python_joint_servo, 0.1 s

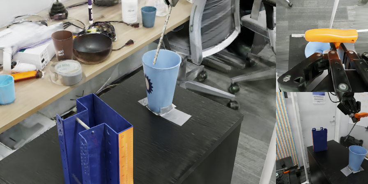R joints 28 -11 -23 -125 -42 106 -69, 494 -108 296, 1 -59 -80, -100 0 -1, 12. Camera 35 530 614, 53 -62 -57, -76 -65 0
arm.servo_j([0.495, -0.188, -0.394, -2.175, -0.729, 1.845, -1.198])
arm.gripper.move(0.012)

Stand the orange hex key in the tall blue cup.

arm.servo_j([0.490, -0.024, -0.389, -2.095, -0.880, 1.824, -1.133])
arm.gripper.move(0.000)
